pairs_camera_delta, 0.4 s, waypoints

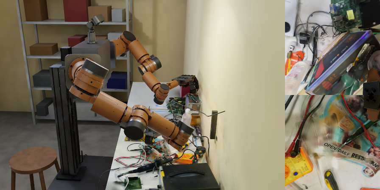R 60 292 1805, -4 88 46, -26 44 -86, 54, tips -95 -73 150, -106 -128 153, -82 -147 151, -37 -90 43, -19 -109 35. L 399 -21 2177, 40 90 18, 14 -26 96, 30, tips -92 77 146, -102 121 144, -66 123 142, -37 90 42, -18 109 35. Camera 951, 0 -94 -34

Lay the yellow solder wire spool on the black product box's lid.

R: position x=+0 y=+0 z=+0 rotation rx=-0.1 ry=+0.0 rz=+0.0 grip=-1 thumb thumb_x=+0 thumb_y=+0 thumb_z=+0 ring ring_x=+0 ring_y=+0 ring_z=+0 little little_x=+0 little_y=+0 little_z=-1 | L: position x=+0 y=+0 z=+0 rotation rx=+0.0 ry=+0.0 rz=+0.0 grip=+32 thumb thumb_x=-1 thumb_y=-3 thumb_z=+3 index index_x=-8 index_y=+12 index_z=+6 middle middle_x=-14 middle_y=+21 middle_z=+8 ring ring_x=+0 ring_y=+0 ring_z=+0 little little_x=+0 little_y=+0 little_z=+0
